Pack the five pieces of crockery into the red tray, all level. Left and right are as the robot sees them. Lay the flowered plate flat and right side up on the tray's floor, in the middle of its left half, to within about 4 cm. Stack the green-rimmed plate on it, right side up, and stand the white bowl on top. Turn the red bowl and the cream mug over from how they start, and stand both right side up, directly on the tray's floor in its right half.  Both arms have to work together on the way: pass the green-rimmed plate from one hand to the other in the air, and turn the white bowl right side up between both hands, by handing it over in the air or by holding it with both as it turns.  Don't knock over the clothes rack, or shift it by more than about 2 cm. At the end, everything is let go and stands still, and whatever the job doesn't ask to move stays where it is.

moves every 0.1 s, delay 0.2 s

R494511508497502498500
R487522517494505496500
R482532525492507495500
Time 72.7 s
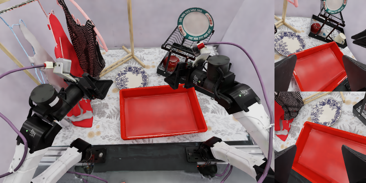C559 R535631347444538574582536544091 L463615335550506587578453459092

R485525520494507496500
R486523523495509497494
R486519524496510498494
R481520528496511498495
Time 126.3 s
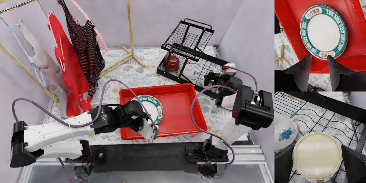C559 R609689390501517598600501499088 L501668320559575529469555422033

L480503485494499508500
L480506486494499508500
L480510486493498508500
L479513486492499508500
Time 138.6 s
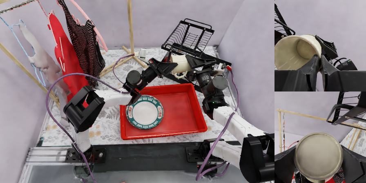C559 R555638376478486597511598516079 L538633369575462555504421439006

R500498500501500500514
L498497500
L498496500499500497494
L498496500499500497494
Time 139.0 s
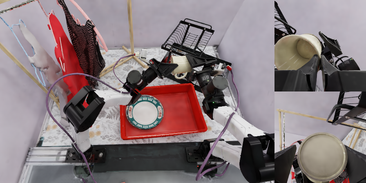C559 R555638376478486597511598516092 L539635368576464554506421439006

L498496500499500497494
R509499494 L498496500
R518499488 L498496500
R525499482 L498500492504504503494
R529504480 L499507486508507510494
R536517487498498493500 L497514484512508516494
R540528494499495486500 L496520483514508521494
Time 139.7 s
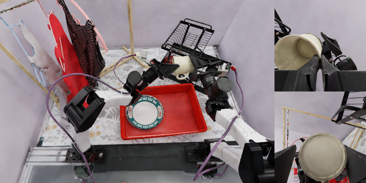C559 R559635372476482595511597521092 L540633365578462550501422438006

R529531499497495487500 L495521493511503518494
R521545500494490483500 L493510494514503515494
R517554500492487481500 L489487491520504509494
R515552501491489484500 L487471495521502502494
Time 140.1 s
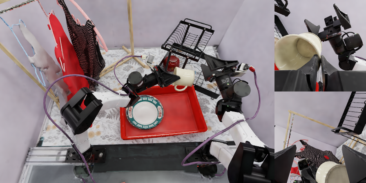C559 R573632369476475594521593530092 L542645357591479536508424435006

R523553501491490483500 L486466492523503502494
R521549498493488481500 L487468490524505503494
R518542498494489485500 L488470495521502502494
R524542502495490484500 L489474493522504504494
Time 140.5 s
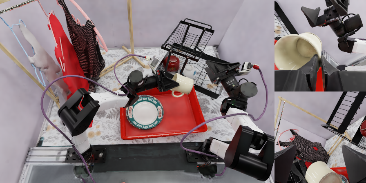C559 R579640369464480591535588533092 L542649352596489525511431428006

R523540502496488482500 L491477492523505505494
R525545512497488479500 L492478489525507507494
R527550520497489478500 L493477487527508508494
R515545516495490485500 L495471493524505504495
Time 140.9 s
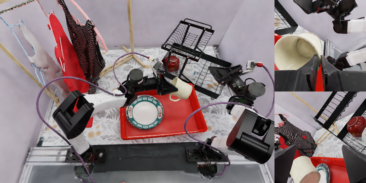C559 R587647369453485587549578540092 L540652347599499514511439421006

R508545521495491488500 L497467496524505502495
R504547525493492490500 L499466496524506501495
R505551533492493491500 L500467495524506501495
R502555537490494491500 L500468495523507501494
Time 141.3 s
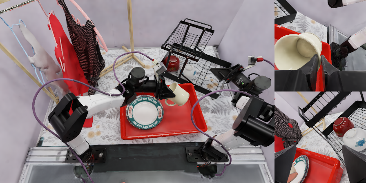C559 R594654375442491581563559551092 L539656341599513504510450414006

R499557537490494492500 L500468494523507501494
R499558537490494491500 L500469495523507502494
R499553527488496495500 L500467499521505499495
R495556525487496496500 L501470497521506500495
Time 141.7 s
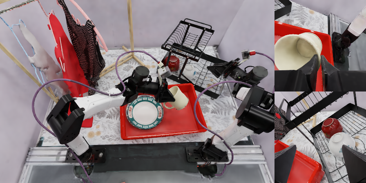C559 R595661388436497577568545558092 L539658337597523496506459409006

R490557525487497496500 L502472496522508502495
R489555524487497497500 L503471497522508501495
R484558524486498498500 L506474496523509503495
R481559522485499498500 L508481497524510505494
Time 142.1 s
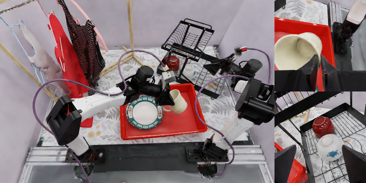C559 R594667397432502573569535563092 L539658332594533489501467406006

R478560524486500498500 L511488497525511508494
R475562525486500498500 L514495499525512511495
R483555515485501500500 L516505502524512513495
R491546506485502501500 L514513503523511515495
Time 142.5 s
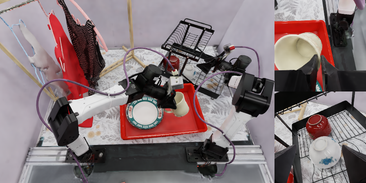C559 R589674404430505571569530566092 L540655326590541483491479403006

R499537499485503502500 L512515503523511516495
R500532497485503503500 L512512502523511516495
R499532496484503504500 L513509503524512515495
R499533495484502505500 L512509503524513515495
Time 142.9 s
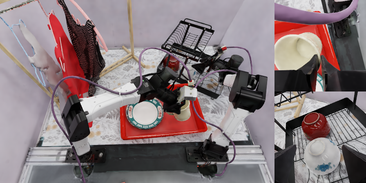C559 R586679408430507571570526567092 L546661320576561478478491403006

R498531494484502505500 L511511504523512515495
R497528494486501505500 L510514504522512515495
R497520494488500504500 L509522508519509512495
R497513494491500503500 L509529511516507509495
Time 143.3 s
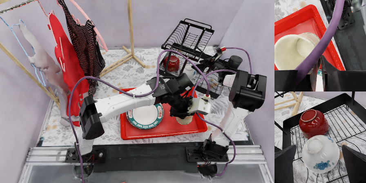C559 R586683408431510572571531564092 L550664316564574478466501406006

R496509494493499502500 L510536516512503504495
R497505496496499502500 L514538519510501501495
R498502497 L514529520509500498495
R498499498 L515527521508500496495
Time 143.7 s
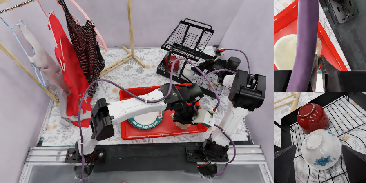C559 R586687407432514572571537560092 L552674313553582479458504409006

R499499499 L515524520508500494495
R499499499 L515526519508500494495
L514528518508500494495
L514521518508500493495
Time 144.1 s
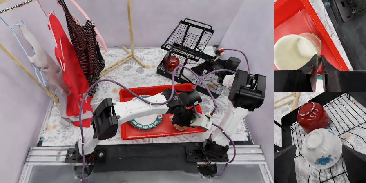C559 R586687407432514571571538560092 L552684314550584480458503409006

L515517518508500493495
L515508518507500493495
L511505518507500495494
L508503517506500497517
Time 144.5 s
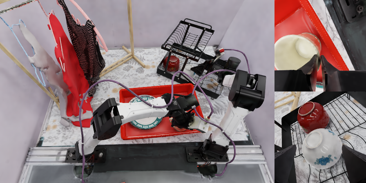C559 R586687407432514571571538560092 L553691314552583481458505409006

L507503516506500497517
L507503516506500497515
L505504516505499498500
L502505513504499500500
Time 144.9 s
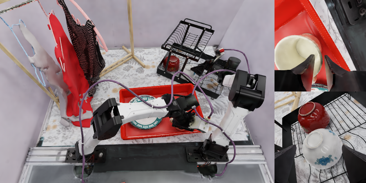C559 R586687407431514571570538560092 L555691315554582481458508410021

L500506510503499501500
L500506509502499501500
L499494506
L498481504
